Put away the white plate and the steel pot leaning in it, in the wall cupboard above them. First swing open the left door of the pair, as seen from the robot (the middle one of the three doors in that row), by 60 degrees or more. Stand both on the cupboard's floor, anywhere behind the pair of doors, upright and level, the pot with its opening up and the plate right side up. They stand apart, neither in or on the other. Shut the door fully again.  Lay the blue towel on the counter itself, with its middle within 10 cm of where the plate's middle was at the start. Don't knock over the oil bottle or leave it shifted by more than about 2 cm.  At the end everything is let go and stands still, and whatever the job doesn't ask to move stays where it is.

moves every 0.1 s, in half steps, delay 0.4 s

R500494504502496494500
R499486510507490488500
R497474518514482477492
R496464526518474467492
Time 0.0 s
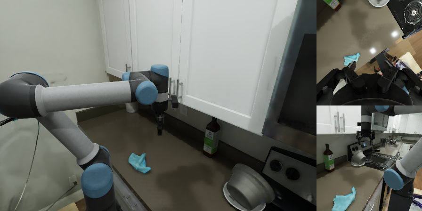C523 R504616440500600499502499400085

R494452536525466456485
R493444542528460448485
R491438545532456442483
R491434547532454438486
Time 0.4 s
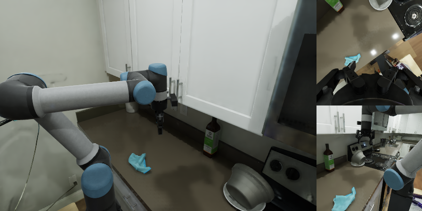C523 R505614441506600503506503400085

R491432549534452436483
R493430552534452436486
R498428558534452434484
R502428562534452434487
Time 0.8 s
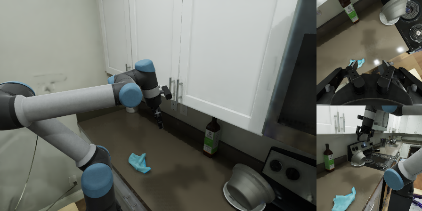C523 R504606446526595518524512404070

R509426571532452434485
R513426577532452436488
R519430579530456440486
R521432580530458442489
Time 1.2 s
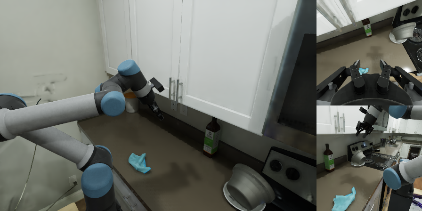C523 R504597453545581539546516413057

R521440576528462448489
R521446570525466454492
R520456561521470459492
R518464553518474465495
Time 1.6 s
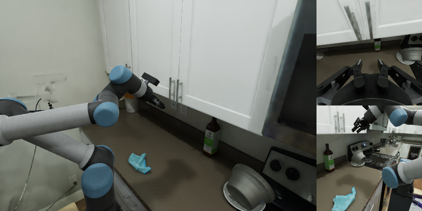C523 R506588462554561558566512426044

R515474543514478473495
R512480535511482479500
R509490523507488486500
R505496514505494492500
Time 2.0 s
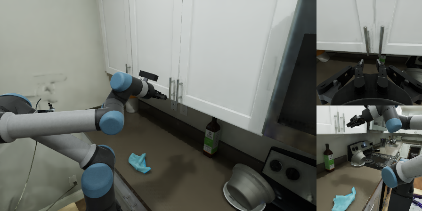C523 R509581471556543571577505437036

R504502506
R502504502
R500506502
R500506502
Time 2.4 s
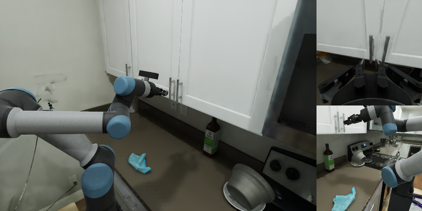C523 R510578474554535577582500442033

R500506502
R500506500
hold
hold
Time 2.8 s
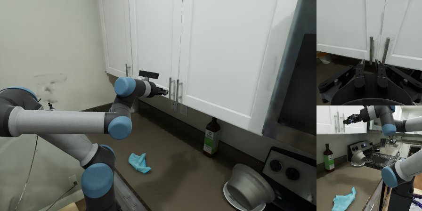C523 R510578475554534577582500443033

hold
hold
hold
hold
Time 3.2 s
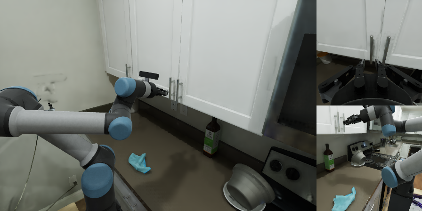C523 R510579475554534577582500443033

R511498517
R522498532
R533496550
R542496561
R540496561
R538496557
R531496548
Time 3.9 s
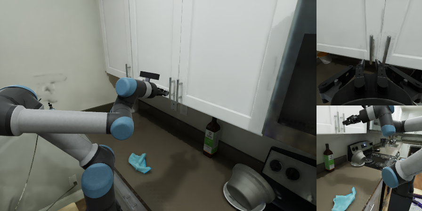C523 R512579477554534577582500443033

R525496540
R516496527
R511496519
R505496510
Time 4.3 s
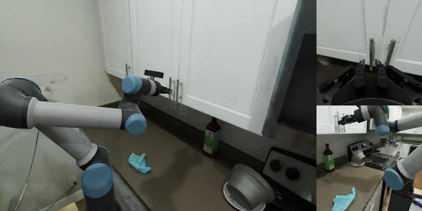C523 R516579484554534577582500443033

R502496506
R502496504
R500494504
R500496502
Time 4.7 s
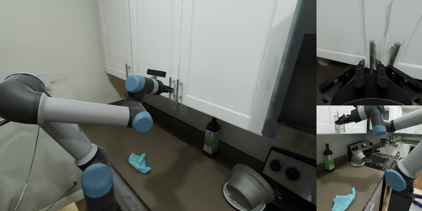C523 R518579487554534577582500442033

R500496502
hold
hold
hold
hold
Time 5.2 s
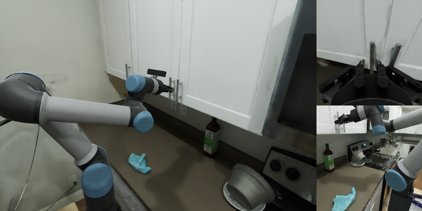C523 R518579487554534577582500443033

hold
R496502504496498502500
R493500510494496504500
R480502501489494507500
R469500490485494509500
R455502477479492513500
R446502468475490516500
R434502464471490518500
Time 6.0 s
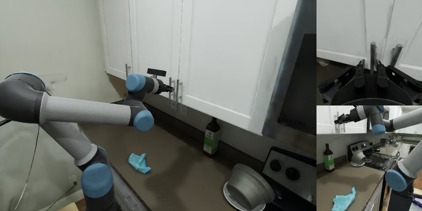C523 R518578488553536577582500443033

R427502459469488520500
R415502452466488522500
R407504448464488522500
R394504443462488522500
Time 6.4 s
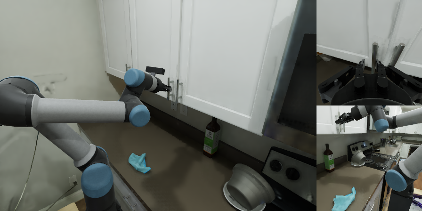C523 R513579485548545575584500446033

R382504440462490522500
R372504441467492518500
R364502443473494514500
R355502446481496511500
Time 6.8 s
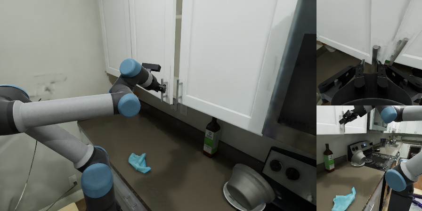C523 R503579479540560569586500450033

R351500450490498505500
R346500460494500504500
R344500465498502500500
R353502476502506498500
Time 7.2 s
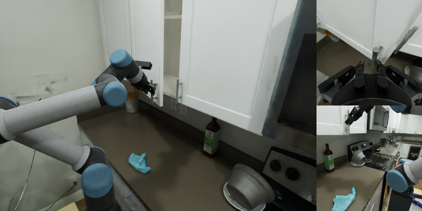C523 R488579473533571562588500452033

R365502485506508496500
R380502492508510497500
R392502497510510495500
R400500501512510495500
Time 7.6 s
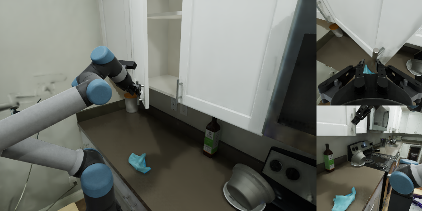C523 R470579468533573560588500452033

R406502504512510495500
R405502506513512493500
R405502508513512493500
R399502511513512493500
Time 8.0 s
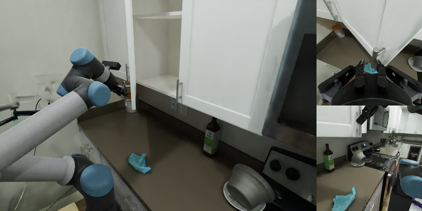C523 R455579467537570561586500449033

R393502515513512491500
R380502520513514491500
R368500525513514491500
R355500534515516489500
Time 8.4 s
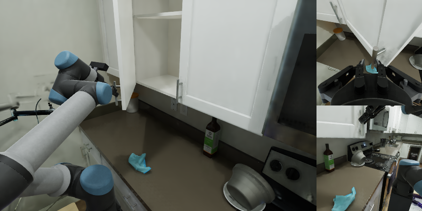C523 R444579468542566562583500444033

R347498540515516489500
R338498553515518487500
R333498563517518487500
R341498572515518487500
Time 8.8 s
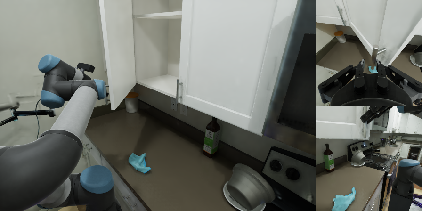C523 R430579471548562563580500439033

R349500576515516487500
R371500574513514487500
R391500569511512489500
R416502557509510491500
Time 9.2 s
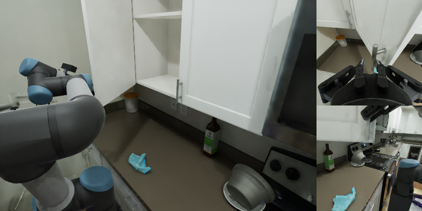C523 R411579477555555562574500433033

R437502548504506494500
R460502531502504496500
R477502520
R487502511
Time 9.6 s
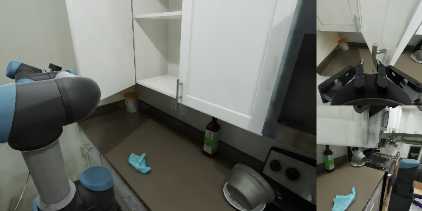C523 R396578486562549561570500429033

R494500506
R498500502
hold
hold
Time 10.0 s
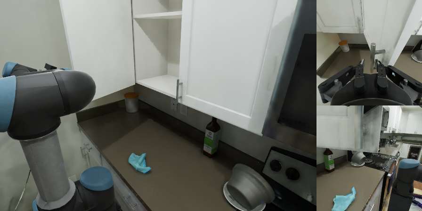C523 R391579490563548561569500428033

hold
hold
R481500481
R462500463
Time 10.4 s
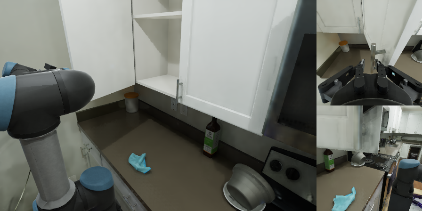C523 R391579490564548561569500428033

R455514427500498502500
R453530397
R475554372500494502494
R496572355498492502494
R540590356502496504492
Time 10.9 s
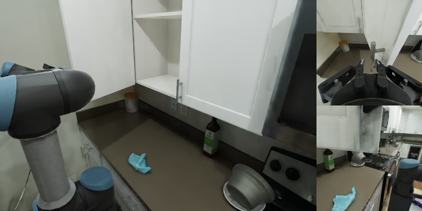C523 R388579487564548561569500428033

R575602363506502504490
R623602394516514505495
R659600424522526505500
R687592454530534506500
